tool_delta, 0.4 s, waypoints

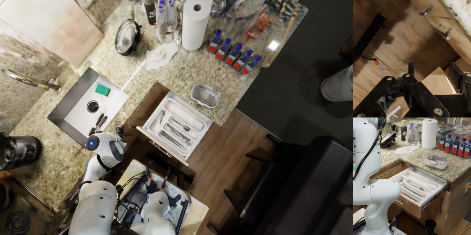R -371 935 -43, 1 100 3, -15 -3 99, 51. Camera 1082, -1 99 10, 100 1 0

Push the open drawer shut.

R412400593496497541499
